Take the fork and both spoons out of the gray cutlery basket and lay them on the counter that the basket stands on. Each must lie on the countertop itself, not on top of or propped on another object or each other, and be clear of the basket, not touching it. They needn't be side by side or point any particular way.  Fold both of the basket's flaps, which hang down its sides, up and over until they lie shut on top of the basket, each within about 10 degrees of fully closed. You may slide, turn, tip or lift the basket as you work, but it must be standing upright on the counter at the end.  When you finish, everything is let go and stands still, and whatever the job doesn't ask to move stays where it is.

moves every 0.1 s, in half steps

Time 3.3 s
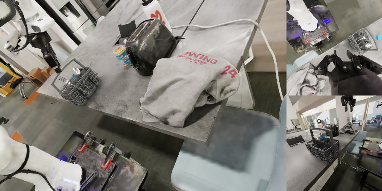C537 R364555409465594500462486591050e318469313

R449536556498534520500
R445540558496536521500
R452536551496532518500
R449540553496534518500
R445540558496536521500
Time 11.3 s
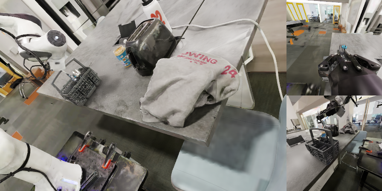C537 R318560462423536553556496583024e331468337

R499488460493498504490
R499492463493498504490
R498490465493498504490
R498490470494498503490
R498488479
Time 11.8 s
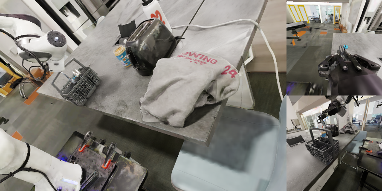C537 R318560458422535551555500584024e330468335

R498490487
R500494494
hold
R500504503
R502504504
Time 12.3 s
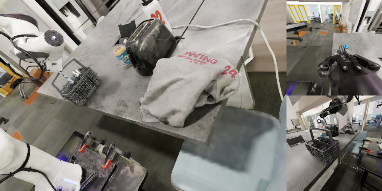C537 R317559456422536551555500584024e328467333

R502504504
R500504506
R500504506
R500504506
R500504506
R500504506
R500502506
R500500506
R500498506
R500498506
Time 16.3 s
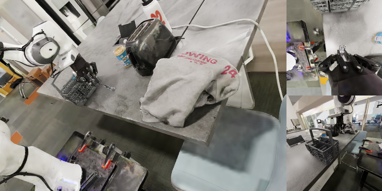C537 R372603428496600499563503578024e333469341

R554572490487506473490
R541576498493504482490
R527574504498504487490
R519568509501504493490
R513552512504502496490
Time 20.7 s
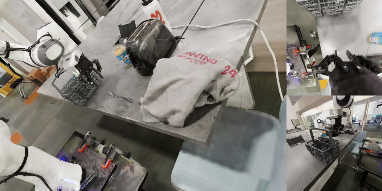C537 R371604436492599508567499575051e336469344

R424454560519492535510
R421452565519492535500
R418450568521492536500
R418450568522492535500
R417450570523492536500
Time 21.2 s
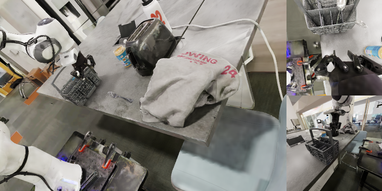C537 R359597446475595520566502575057e335469344

R415450571523492536500
R418452571523492536500
R417452575525490538500
R417452578525490538500
R420456575525492538500
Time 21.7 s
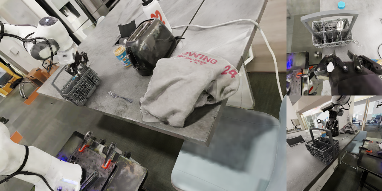C537 R347590457458585532565503576057e335470345

R436466561519492529500
R445468555518492528500
R449470551515492525500
R450468549516492524500
R453470546515494522500
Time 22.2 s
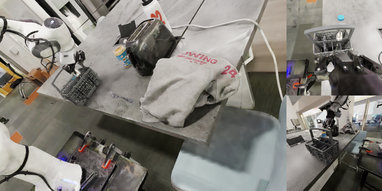C537 R341587463449577538564504577057e337470347

R456472541513494521500
R458472538513494518500
R461474535512494517500
R463474533512494517500
R463474533512492517500
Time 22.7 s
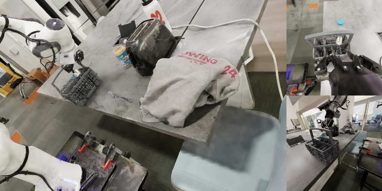C537 R337586466445573541564505577057e338471349

R465474530512492517500
R470476529510494515500
R474478525510494513500
R476480522509494511500
R478480520507494510500
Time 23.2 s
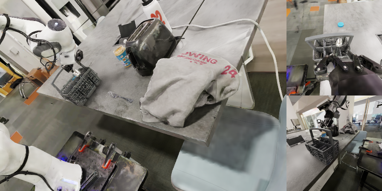C537 R336585468443571541563505578057e339471349

R476480519507494510500
R476480519507494510500
R482484516506496508500
R489490512503498506500
R497496506
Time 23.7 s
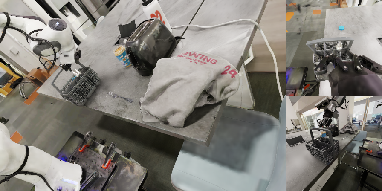C537 R333582470440568542561505579057e339472350

hold
hold
hold
hold
hold
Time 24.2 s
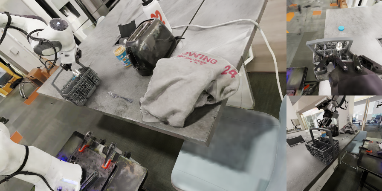C537 R333582470439567542561506579057e340472351

hold
R485516510
R469534523
R458550535500502500500
R454562545
R456564546500504497500
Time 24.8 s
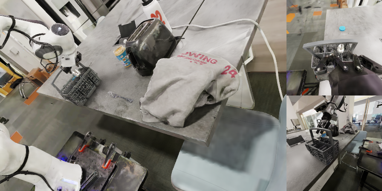C537 R327588473438567542561507579057e342474355

R460560548
R470548540
R480538533
R486530529
R488528524
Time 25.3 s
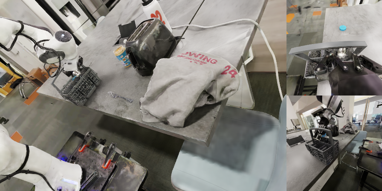C537 R321595479438566542561507579057e346477362

R493522519
R496516513
R499512510
R500508508501504496500
R502508507501504496460
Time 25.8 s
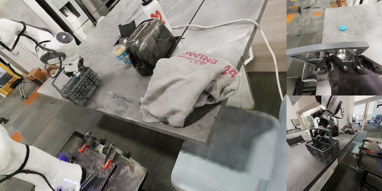C537 R320596480438566542561507579056e347478363

R502510507501502496460
R500510503501502496460
R500508503500500497460
R501506501500500497462
R500506500499500499462
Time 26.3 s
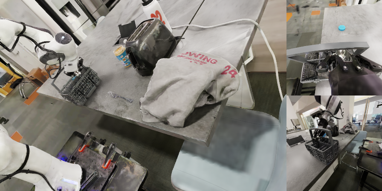C537 R320596481440567543562505578038e346479364

R508494494504500507462
R515482490509500514490
R525466482515500522490
R533452474519498529490
R539430468521498533490
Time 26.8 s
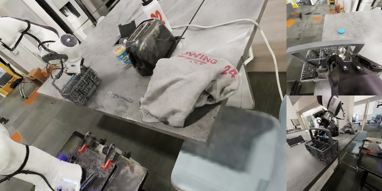C537 R322594480434557548562506578038e348478362

R540410464523498533490
R530380465518498525490
R519356468512498517490
R505338472507498507490
R495328470
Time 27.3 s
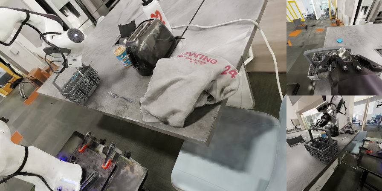C537 R328575480426542553560506579038e348475356

R491368469
R492416468
R494460466493500502490
R496488466492500503490
R496496469492500506490
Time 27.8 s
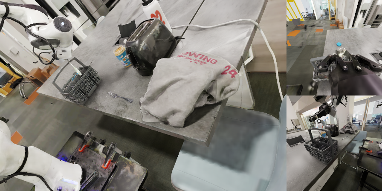C537 R327563479427542554561504579038e340471349

R497494472493498504490
R498490476494498503490
R501490482
R501492487
R498496493
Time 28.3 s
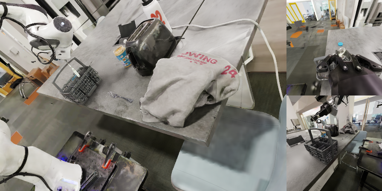C537 R327562476426542552561508579038e339471347

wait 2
R500504503
R500504503
R500502506
R500502506
R500502506
R500502506
R500502506
R500502506
R518496484494498486490
R536488462487494471490
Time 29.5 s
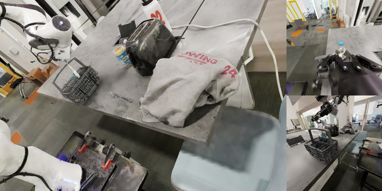C537 R328563474426546550559507580038e337470346

R554486446481492459490
R564480439478494454490
R568498440481494454490
R568518446481494457490
R560528458484496465490
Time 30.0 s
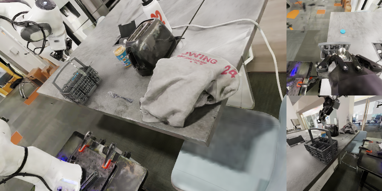C537 R339564464439570537554503584038e332469341

R561544465487498468490
R564554470487498468490
R563558472487498468490
R564562473487496468490
R566566474488494466490
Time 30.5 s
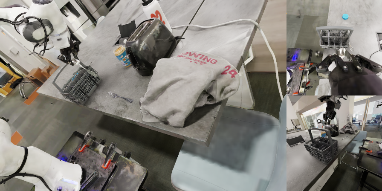C537 R351574457453584526551502586038e333469342

R565564476487494468490
R565566476487494468490
R565566476488494466490
R562564479489494468490
R560566477489494468490
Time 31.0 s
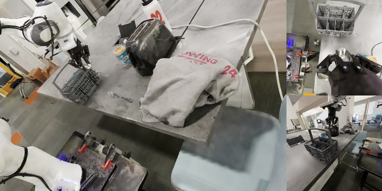C537 R363587451471595515547501588038e337470345

R562566476488494466490
R560564477488494469490
R562564479488494469490
R563566477489494468490
R562564479489494468490
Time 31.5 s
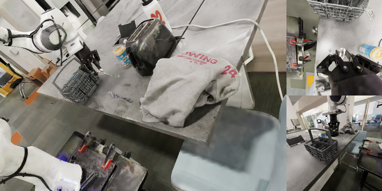C537 R376599444491600503543501590038e343471348

R558568480489492471490
R552572483491492472490
R546572486492492476490
R532576492497494483490
R521576498501496490490
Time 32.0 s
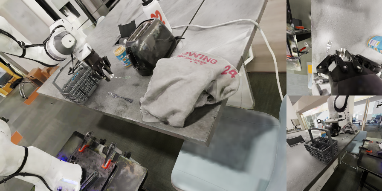C537 R386612439508600494540502592038e349475354

R511570503503498494490
R506554506
R500544508
R497536511
R496530513504498498490
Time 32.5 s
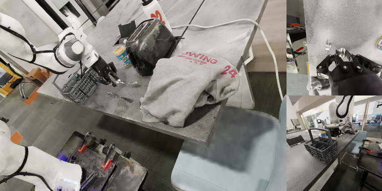C537 R388621437509599494540502592038e355478358

R496526513
R497520514504496498490
R496518516506496500490
R498518517506498500490
R496518516506498500490
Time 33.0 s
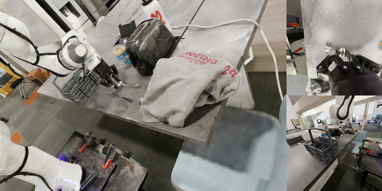C537 R388625437509599494540502592038e357480360

R496520516
R496514516
R498510517
R498504517
R498502517506498497490
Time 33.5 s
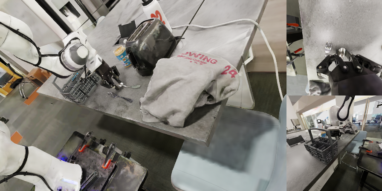C537 R388627437509599494540502592038e357481361

R498500517506498497518
R498502517504498498518
R496502513503498500518
R497502509503498500512
R499502504
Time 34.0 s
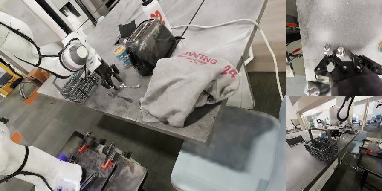C537 R388627439510599496539500592056e357481361

hold
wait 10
R500464500
R500428500
R492392503499498499500
R483366503
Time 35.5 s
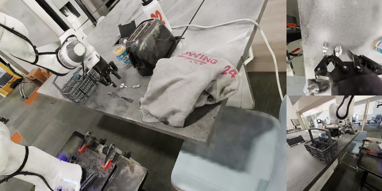C537 R388621441510599497539499592056e354479359

R455362515496492496500
R433370527496486496500
R410388539494482494500
R398402546493480496500
R394410553493478496500
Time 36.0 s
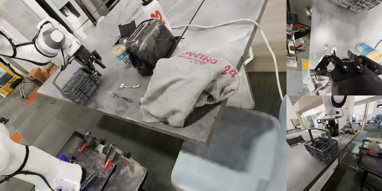C537 R376600450516599498528497596056e343473353

R394414556494480497500
R398414557494480497500
R398414557493482496500
R409424557493484496500
R423436557494488497500
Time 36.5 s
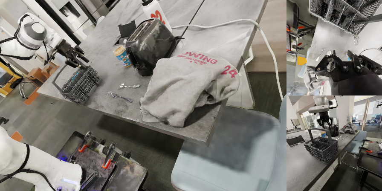C537 R357586462519598499514498599056e337472353

R440450554494492497500
R461470540496496499500
R475488543
R484500543
R484504543494502500500
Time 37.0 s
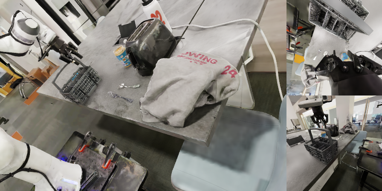C537 R351581469521598501509497600056e337474357

R484504540493504502500
R484502534493504502500
R486500529496504502500
R489498526
R491498521
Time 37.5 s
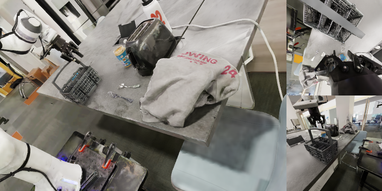C537 R349582475521598500508498600056e340476362

R489496520494504500500
R489496517494504500500
R492496511496504502500
R493498507
R497498503497504500500
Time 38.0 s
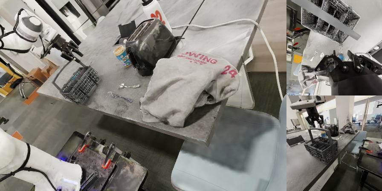C537 R348582478521598500508498600056e341478364

R497498500496504499500
R497496500496504499500
R496496499496504502500
R496496499
hold
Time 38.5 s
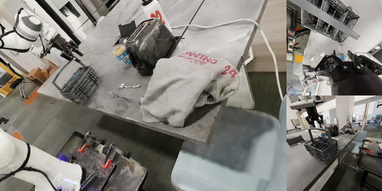C537 R348581478521598499509499600056e341478365

hold
R496502499
R496502499
hold
hold
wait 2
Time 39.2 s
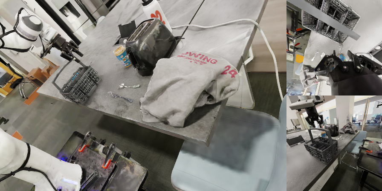C537 R348581478521598498510500600056e341479366

R506524506500500500491
R512550511500498500491
R516572518500496500493
R523584525
R525574524504496496500
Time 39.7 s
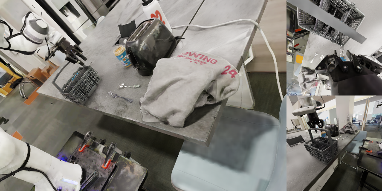C537 R348590478519598496509502600047e343481369

R522558521504496496500
R517542517504496496500
R514532514506496494500
R512518514506498494500
R510512513506498494500
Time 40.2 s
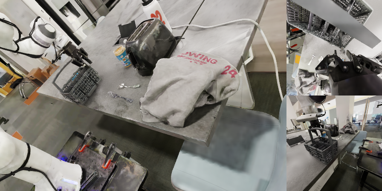C537 R350597479518598495509503600047e346484373

R509506511506498494500
R509504511506496494500
R509504511506496494460
R510504510506496494460
R507504507504498496460
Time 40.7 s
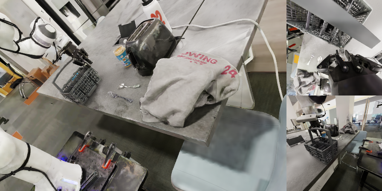C537 R351598481520598497508501600030e345484373

R506504503503498497465
R503504500501500499475
R501504499501500499477
R504488496501500499477
R507472493500500500477
R510440490
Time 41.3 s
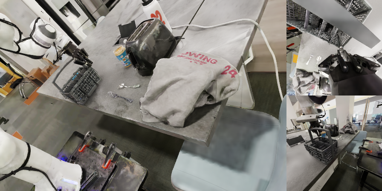C537 R351597481521598498508500600023e345484373

R512410487
R515376481
R515356476
R514346471
R511348469496498504490
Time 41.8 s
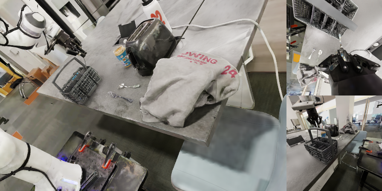C537 R355578481523597500509497600023e342479366

R502390472494496506490
R497434475494496506490
R492470479492496506490
R491490480492496506490
R491494483492496506490
